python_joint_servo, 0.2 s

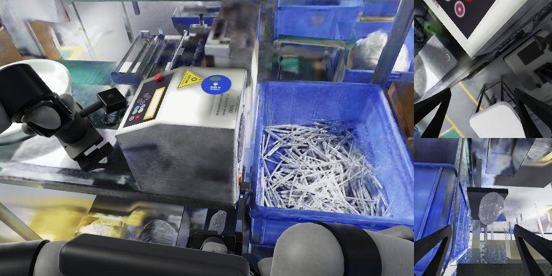R joints -41 44 -105 -135 -115 11 -85, 257 11 -65, 66 3 -75, -6 100 -2, 86. L joints -89 98 -50 -142 76 82 -27, 273 253 256, 29 -2 -96, -64 -75 -18, 89. Camera -88 -96 745, 64 19 -75, 18 -98 -9
right.servo_j([-0.714, 0.775, -1.830, -2.355, -2.012, 0.188, -1.482])
right.gripper.move(0.086)
left.servo_j([-1.560, 1.718, -0.872, -2.487, 1.324, 1.437, -0.476])
left.gripper.move(0.089)

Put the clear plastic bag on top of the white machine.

right.servo_j([-0.609, 0.616, -1.863, -2.167, -2.180, 0.340, -1.605])
right.gripper.move(0.077)
